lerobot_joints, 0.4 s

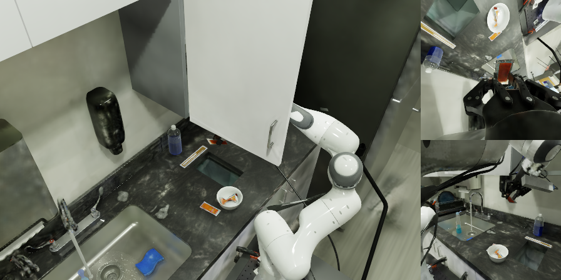R joints 57 -63 -72 -108 -21 91 -55, 422 -250 350, 20 58 -79, -77 59 24, 39. Camera -178 678 1419, 41 -59 -70, -82 -57 0
{"j1.pos": 57.0, "j2.pos": -63.1, "j3.pos": -71.7, "j4.pos": -108.3, "j5.pos": -20.8, "j6.pos": 91.3, "j7.pos": -55.1, "grip.pos": 44}

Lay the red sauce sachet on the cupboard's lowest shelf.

{"j1.pos": 56.7, "j2.pos": -55.4, "j3.pos": -65.9, "j4.pos": -92.9, "j5.pos": -19.4, "j6.pos": 90.5, "j7.pos": -46.9, "grip.pos": 0}
